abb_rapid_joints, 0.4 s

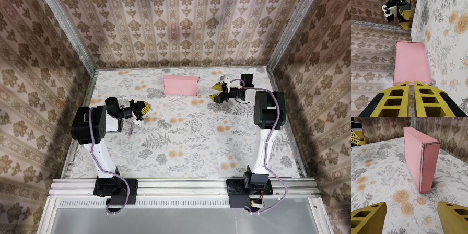R joints -3 127 79 0 -70 -42, 486 -176 92, 28 93 -26, 95 -31 -9, 59. L joints 3 111 38 56 68 98, 386 171 109, 41 -90 -13, -19 5 -98, 0. Camera -169 0 946, 50 3 -86, 0 -100 -3
T_ROB_R: MoveAbsJ [-3.3,127.2,79.3,-0.3,-70.3,-42.5], vmax, fine, tool0;
T_ROB_R: g_MoveTo 59.3;
T_ROB_L: MoveAbsJ [3.0,111.4,38.2,55.7,67.5,97.8], vmax, fine, tool0;
T_ROB_L: g_MoveTo 0.0;

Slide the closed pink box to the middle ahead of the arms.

T_ROB_R: MoveAbsJ [-3.7,126.9,78.0,1.5,-69.4,-41.6], vmax, fine, tool0;
T_ROB_R: g_MoveTo 60.5;
